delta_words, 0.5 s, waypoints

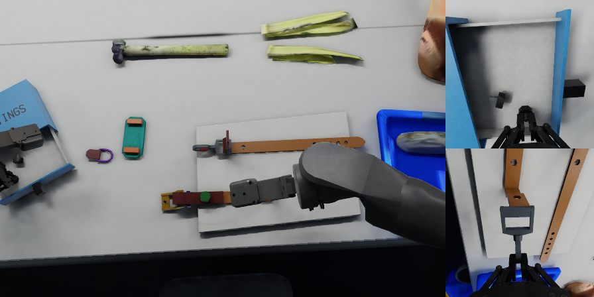R 165 713 137, 13 98 17, -19 -15 97, 7. L -470 818 172, 0 100 0, 51 0 -86, 7. Camera 850, 0 96 28, 100 0 0

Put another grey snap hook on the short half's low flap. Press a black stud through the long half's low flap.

R left 14 down 4 near 3 tipaway 1 cw 8 close 7 L right 0 tipaway 0 close 7
